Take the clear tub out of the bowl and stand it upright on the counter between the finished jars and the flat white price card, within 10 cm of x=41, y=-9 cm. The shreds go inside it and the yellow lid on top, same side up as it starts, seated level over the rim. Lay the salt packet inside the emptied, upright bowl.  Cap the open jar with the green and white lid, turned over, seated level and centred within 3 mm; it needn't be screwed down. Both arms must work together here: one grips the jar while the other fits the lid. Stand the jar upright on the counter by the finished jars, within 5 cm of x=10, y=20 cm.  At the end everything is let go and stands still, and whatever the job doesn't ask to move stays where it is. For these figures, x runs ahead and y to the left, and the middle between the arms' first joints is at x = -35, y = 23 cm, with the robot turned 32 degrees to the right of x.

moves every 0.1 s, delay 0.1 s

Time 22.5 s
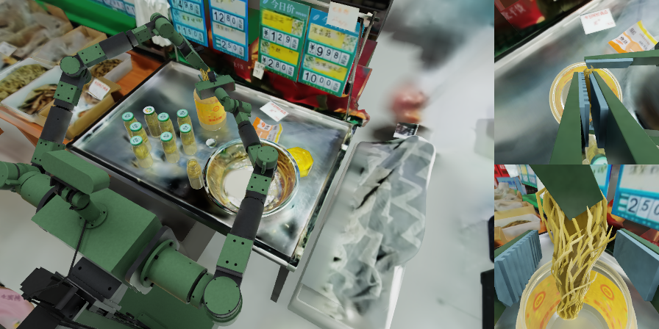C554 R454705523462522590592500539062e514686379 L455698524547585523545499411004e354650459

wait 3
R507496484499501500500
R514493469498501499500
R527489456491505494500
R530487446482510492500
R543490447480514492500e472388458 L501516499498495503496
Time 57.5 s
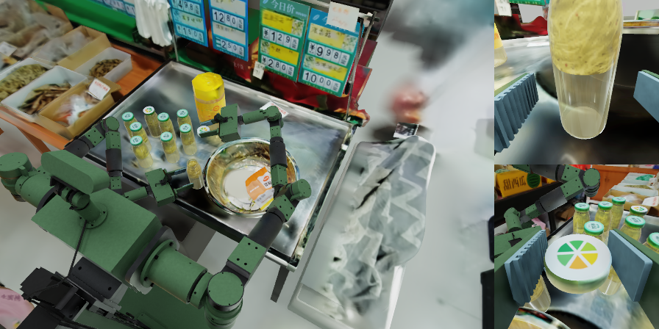C554 R453716450405531498498500600050e531712371 L439760422586518548549500413081e355723464

L515507510497500505500
L511502507
L506500503500500500468
L502500501500500500468
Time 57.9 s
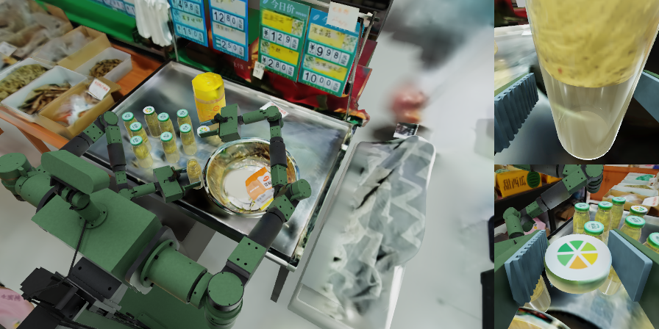C554 R453716450405531498498500600050e531712371 L444763426585525547549500413074e356717465

L500500500500500500484
L500500500500500500489
L500500500500500500489
L500500500500500500489
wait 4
L493491503
L485483505
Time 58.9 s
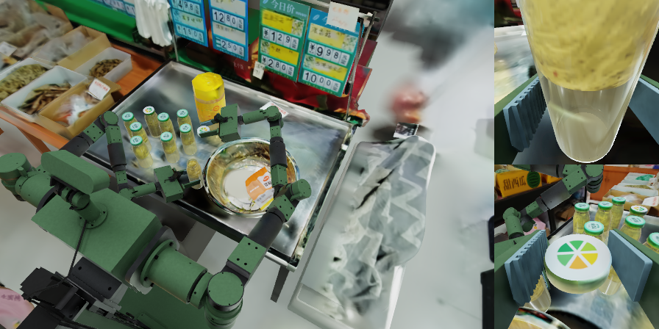C554 R453716450405532498498500600050e531712371 L444763426585525547548500413062e355717466

L472488511500498500490
L462496516500497500490
R483503495500498500490 L458500518500497500490
R467506490500496500490 L457501518501497500490
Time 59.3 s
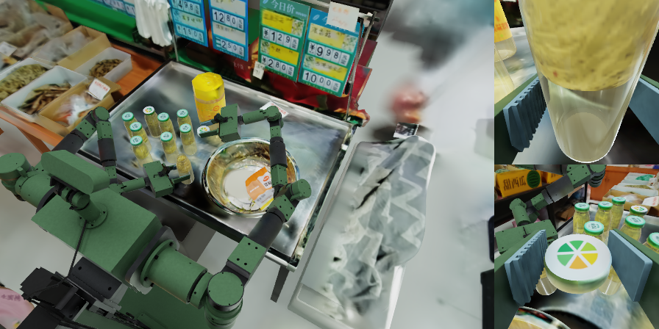C554 R452717449405532498498500600050e530712371 L432759431583526549550500414062e344715469

R450510485500493500490 L458501517501496500490
R441512483500493500490 L461501516500497500490
R437512482500492500490 L472506511e459505501
R438512481500492500490 L482509508e469508499
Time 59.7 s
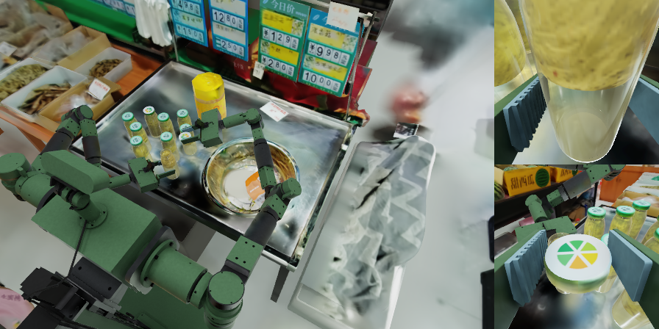C554 R432721444406532490489500599050e522716373 L415760438581525552554500416062e327715472

R448513484500494500490e476504507 L491510503
R459515488500496500490e480504505 L497509501
R472518492 L500504500
R482521495
